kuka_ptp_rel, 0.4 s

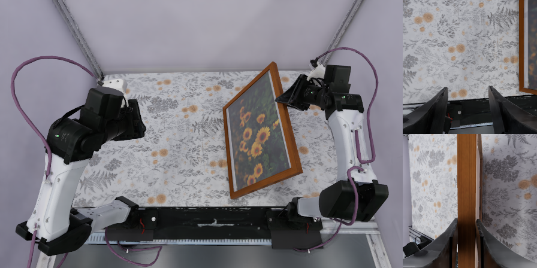R joints -8 78 82 -46 -33 22, 353 -242 290, 67 48 -57, 3 -79 -62, 21. L joints -28 65 102 -83 -14 -27, 199 231 361, 70 -10 -70, 1 -99 16, 52. Camera -158 19 959, 49 2 -87, 1 -100 -2

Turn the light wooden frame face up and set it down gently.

R: PTP_REL {A1 -3.61, A2 1.66, A3 -2.08, A4 0.45, A5 -5.43, A6 -2.62}
R: GRIP(16.0)
L: PTP_REL {A1 -0.21, A2 0.16, A3 0.11, A4 0.07, A5 0.02, A6 0.07}
L: GRIP(52.1)
